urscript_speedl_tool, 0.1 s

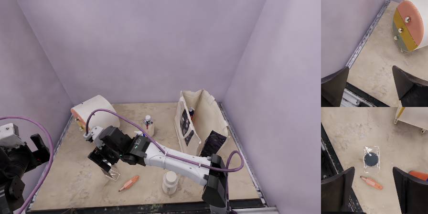R -220 609 300, -72 62 31, 38 -1 92, 75. L -455 510 253, -46 43 78, 86 0 51, 87. Camera 839, 1 71 70, 100 -2 0

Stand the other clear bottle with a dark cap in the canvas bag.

speedl(in_tool([0.000, 0.000, 0.000, 0.00, 0.00, 0.00]), a=5) # right
rq_move(32) # right
speedl(in_tool([0.000, 0.000, 0.000, 0.00, 0.00, 0.00]), a=5) # left
rq_move(0) # left
